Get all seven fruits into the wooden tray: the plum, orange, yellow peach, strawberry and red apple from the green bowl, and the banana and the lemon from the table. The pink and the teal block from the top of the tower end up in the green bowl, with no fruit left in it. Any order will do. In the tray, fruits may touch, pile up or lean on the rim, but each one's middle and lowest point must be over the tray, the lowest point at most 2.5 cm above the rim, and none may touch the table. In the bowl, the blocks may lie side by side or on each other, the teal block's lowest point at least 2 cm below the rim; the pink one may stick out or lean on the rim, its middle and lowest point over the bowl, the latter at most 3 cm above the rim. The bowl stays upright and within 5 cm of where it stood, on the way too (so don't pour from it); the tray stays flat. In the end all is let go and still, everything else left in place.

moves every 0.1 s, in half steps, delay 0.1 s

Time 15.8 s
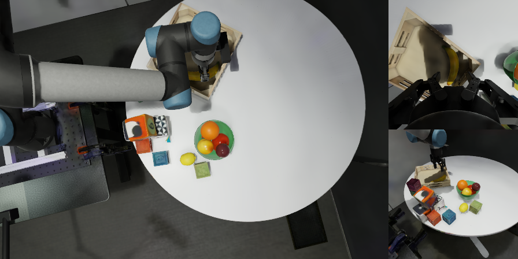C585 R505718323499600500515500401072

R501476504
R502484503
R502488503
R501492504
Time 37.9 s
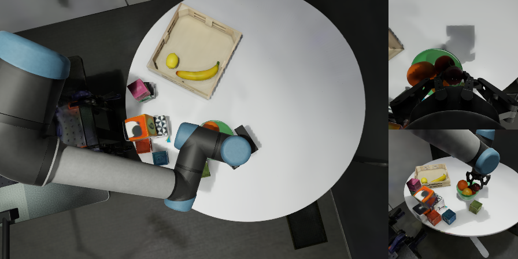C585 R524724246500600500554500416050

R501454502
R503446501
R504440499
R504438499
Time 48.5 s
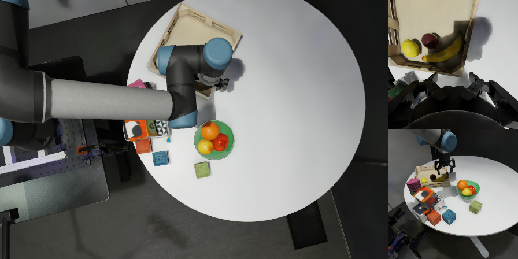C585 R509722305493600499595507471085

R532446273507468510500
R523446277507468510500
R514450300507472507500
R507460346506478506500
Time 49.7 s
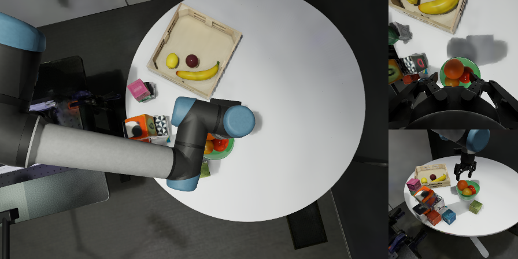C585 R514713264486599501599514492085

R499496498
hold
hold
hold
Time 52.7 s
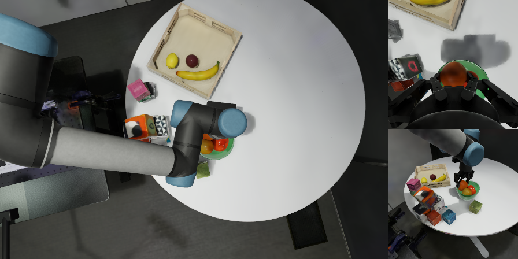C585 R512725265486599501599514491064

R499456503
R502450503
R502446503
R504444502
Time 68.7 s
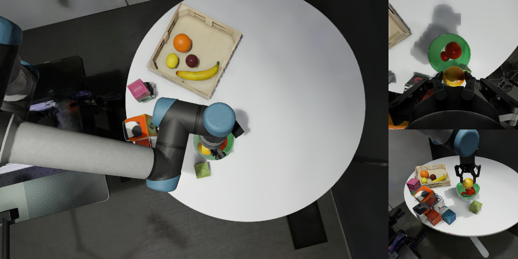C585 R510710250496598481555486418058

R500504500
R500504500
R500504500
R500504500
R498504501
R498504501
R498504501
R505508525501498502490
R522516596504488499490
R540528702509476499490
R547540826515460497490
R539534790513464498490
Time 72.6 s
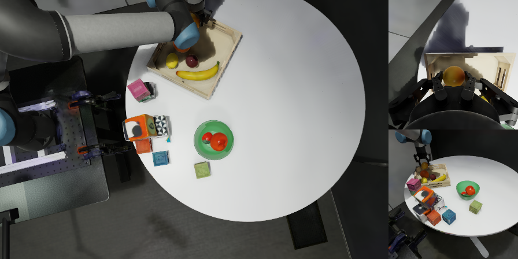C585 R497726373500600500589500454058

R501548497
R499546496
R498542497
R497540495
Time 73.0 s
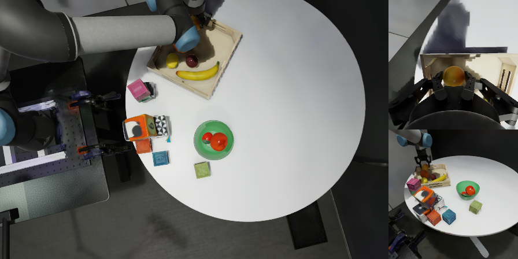C585 R498731373501600500589500454058

R497534495
R497528495
R497522495498500501517
R498516497498500501517
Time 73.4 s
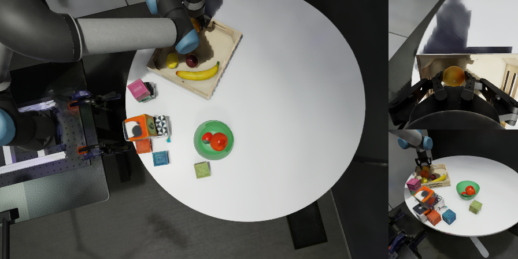C585 R498735373501600501589500454058

R498512497498500501517
R498508497498500501517
R498494497498500501517
R498480497
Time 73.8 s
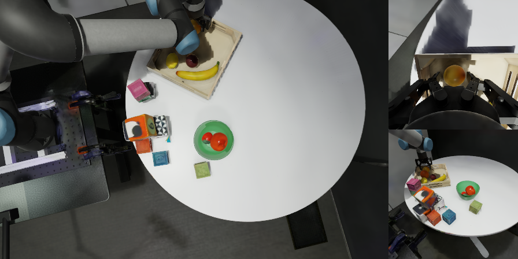C585 R498736373500600500589500454073

R499466498
R501456497
R502456499
R503452501502500499511
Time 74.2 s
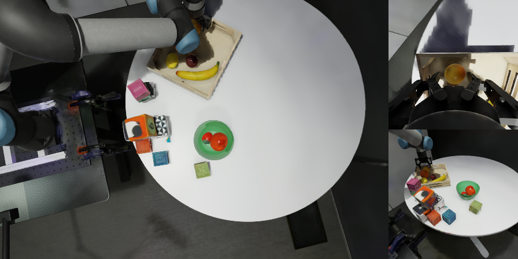C585 R497734373499600499589500454074

R503450501502500499511
R503446501502500499511
R503442501502500499511
R503450501
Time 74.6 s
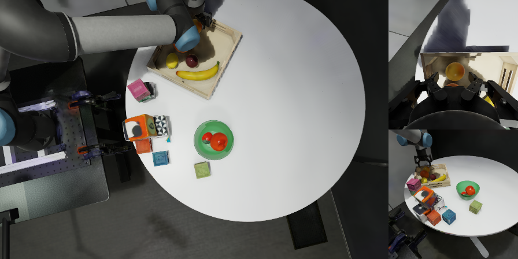C585 R497730373499600500589501454083

R502460499
R502472499
R503480498
R503484498
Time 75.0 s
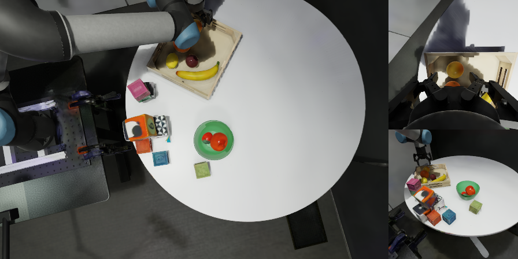C585 R497726373499600500589501454085

R504486499
R504488499
R503492498
R502494499
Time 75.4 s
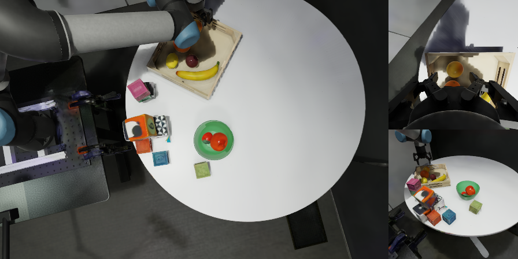C585 R497725373500600500589500454085

hold
hold
hold
R500504500
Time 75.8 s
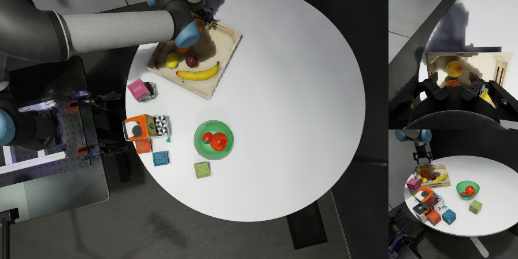C585 R498724373500600500589500454085

R500504500
R500504500
R500504500
R500504500
R500504500
R515502475498508501500
R551498408498530501500
R596490307498564501500
R590490319500560500500
R615482224500590500500
R587484279500570500500
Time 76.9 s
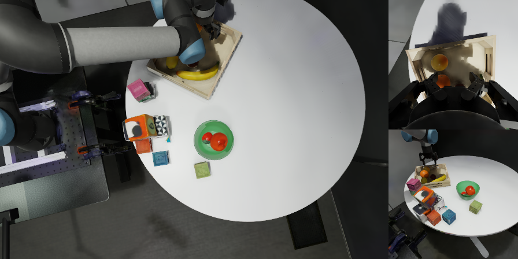C585 R506723357499600500579500438085

R597478190500598500500
R570482254500578500500
R569476171499602498500
R545480242499580498500
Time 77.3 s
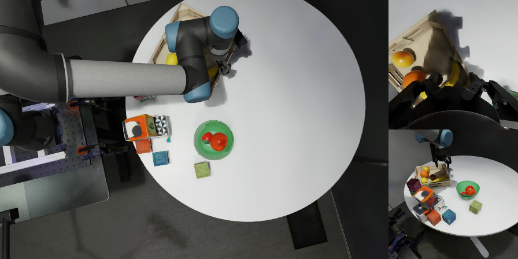C585 R518722325499600500552500415085

R534478175499600498500
R519482250500578500500
R506480209500590500500
R497484282500568500500
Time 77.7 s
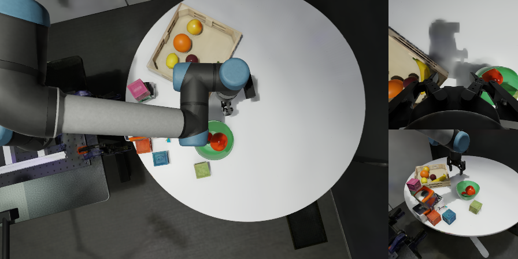C585 R523720291500600500518500402085

R486484273500572500500
R482486309500560500500
R482488360500544500500
R487490410499530498500
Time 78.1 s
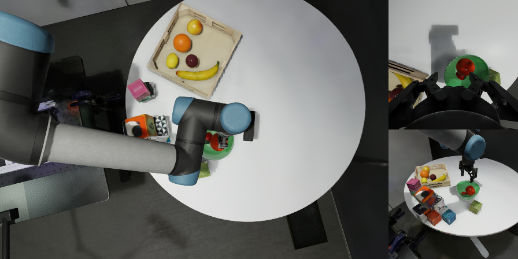C585 R523718264499600500488500401085

R491492451499516498500
R494494477499508498500
R495494489
R497496495
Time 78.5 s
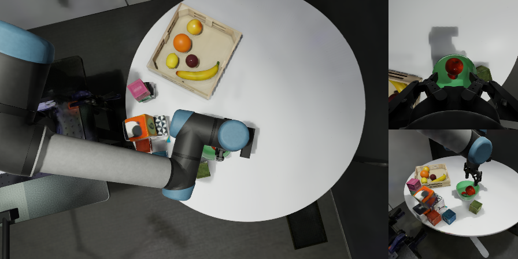C585 R522718255500600500479500402085

R496496498
hold
hold
hold
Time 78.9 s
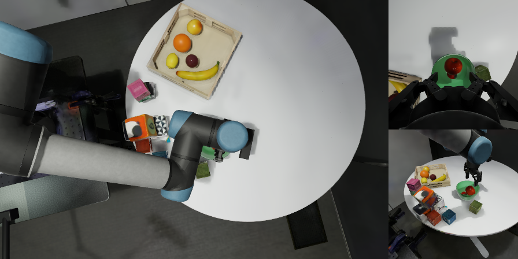C585 R521717255500600500478500402085

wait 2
R501514502
R501526502
R501536502
R499548503
R499554503
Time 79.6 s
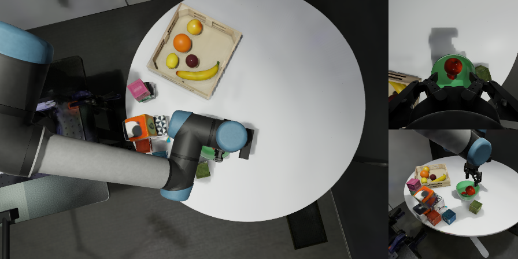C585 R521719255501600500478500402085

R499544503
R499546503
R497548502
R497552502
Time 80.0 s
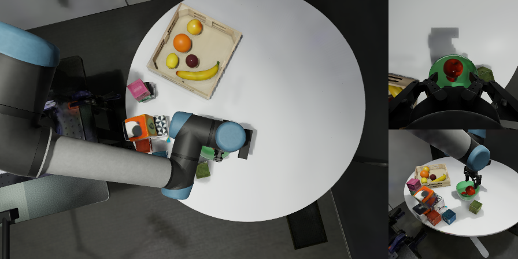C585 R521723255501600499478500402085

R497556502
R498558504
R498552504
R498546504
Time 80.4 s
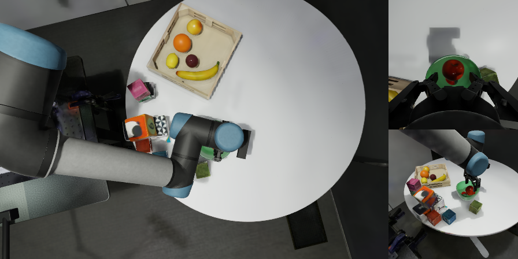C585 R521728255501600499478500402085

R498542504
R497538502
R497534502
R497528502501500502460
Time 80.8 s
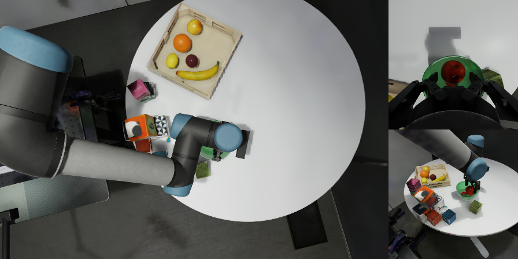C585 R521732255501600499478500402085

R498524504501500502460
R498518504501500502460
R499514503
R499512503501500502460
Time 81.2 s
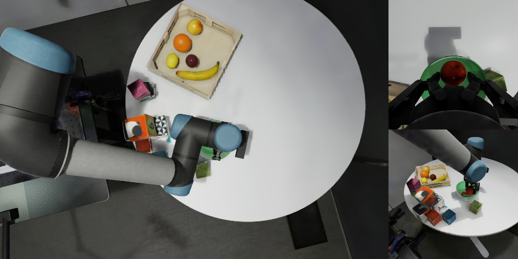C585 R521734255501600499478500402070

R495506503501500502460
R495494503501500502460
R495482503501500502460
R495472503
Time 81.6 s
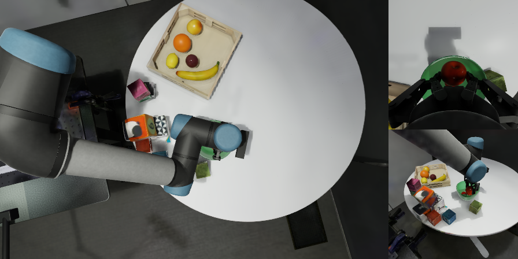C585 R521734255501600499478500402065

R497462502
R499456503
R501452502
R503460501
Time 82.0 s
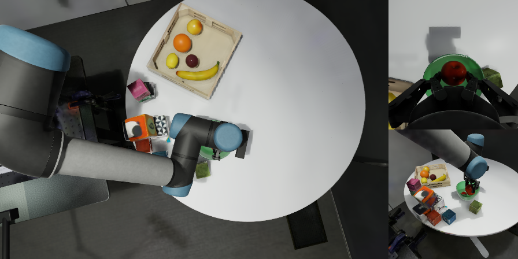C585 R520730255500600500478500402065

R503458501
R504458502
R504454502
R504450502
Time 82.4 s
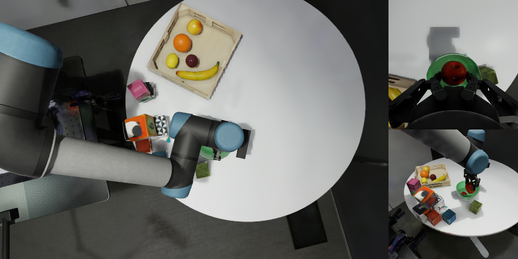C585 R520725255500600500478500402065

R504448502
R504446502
R503458501
R503458501
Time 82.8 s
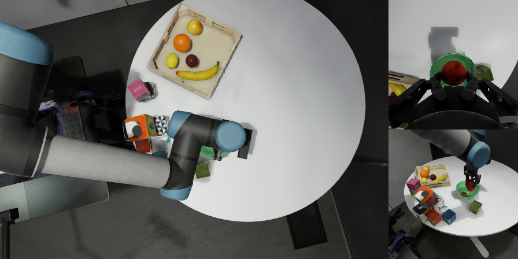C585 R520720255500600500478500402065

R504456502
R504452502
R506450501
R504448502
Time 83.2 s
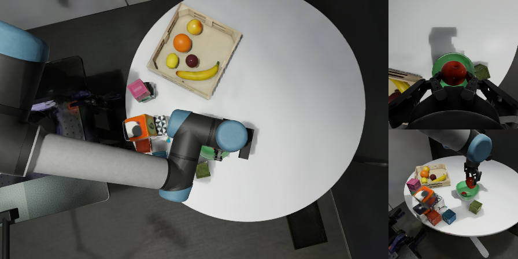C585 R520715255500600500478500402065

R504446502
R504456502
R504468502
R503480501
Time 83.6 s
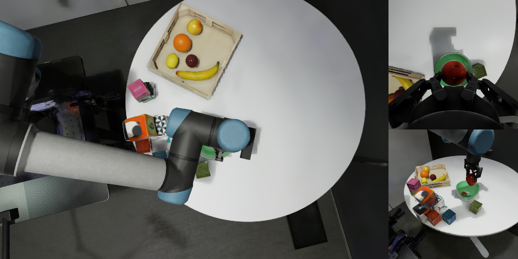C585 R520709255500600500478500402065

R503488501
R503492501
R504496502
R503498501
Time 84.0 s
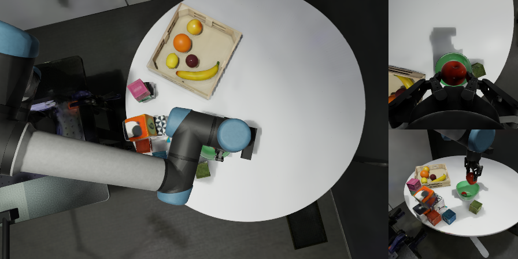C585 R521708255500600500478500402065

hold
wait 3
R504506524500498500490
R511512587500492500490
R517522679500484500490
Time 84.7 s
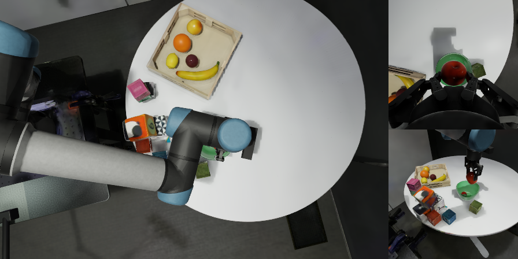C585 R521707256500600500479500402065

R515536779501476502490
R511532748501478502490
R494540808499474503490
R488532733498480501490
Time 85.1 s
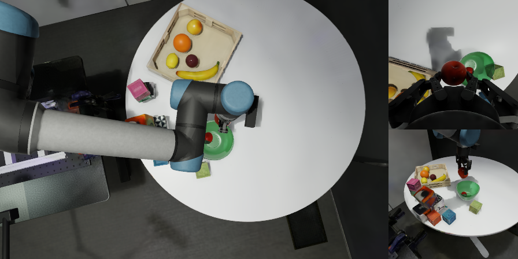C585 R523710281500600500486500401065

R466540781498476501490
R469532714498482501490
R450538751500478500490
R439538752500478500490
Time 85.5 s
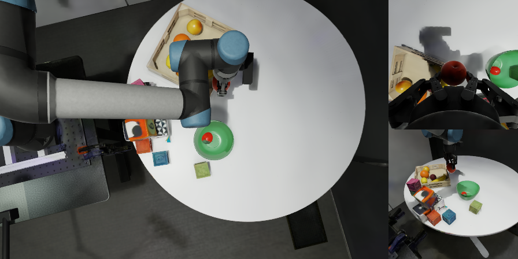C585 R521713311500600500495500400065

R447532700500482500490
R450528665500486500490
R465520606499490503490
R478516563
